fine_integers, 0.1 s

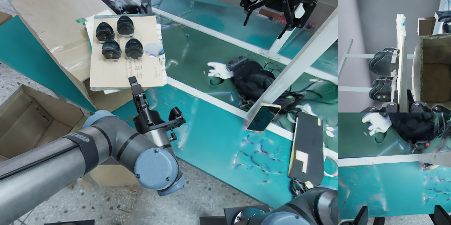R 476 -283 441, 0 0 -100, -59 -81 0, 88. L 431 62 305, 95 29 13, 12 4 -99, 13. Camera 75 0 768, 47 -7 -88, -8 -100 4
47584,-28345,44146,29864,-9712,-50,8760,43098,6212,30475,-12272,9055,-10312,1311

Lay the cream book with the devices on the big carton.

47577,-28347,44174,29871,-9725,-46,8760,45356,7424,30260,-12492,8284,-9483,5
